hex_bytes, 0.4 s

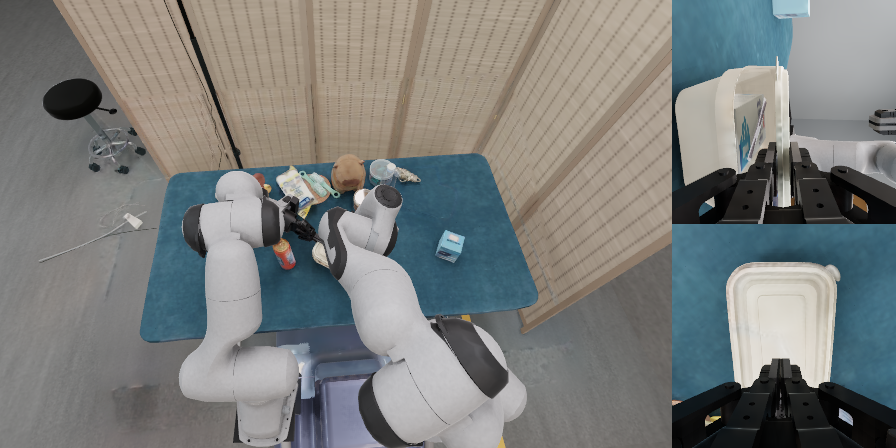R 46 977 500, -23 97 13, -49 0 -87, 1. L -66 1079 562, 86 17 -48, 15 -99 -8, 8. Camera 1171, 0 87 50, 100 0 0

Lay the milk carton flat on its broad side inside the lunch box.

7FE7FD801800800800FFF8008068007F9807816C40
